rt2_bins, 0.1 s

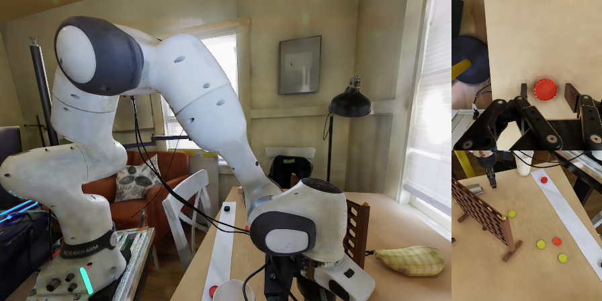R 528 -238 16, 0 0 -100, 39 92 0, 53. Camera 309 -522 492, 16 97 -19, 98 -17 -5

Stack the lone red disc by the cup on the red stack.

0 128 128 128 128 128 128 101
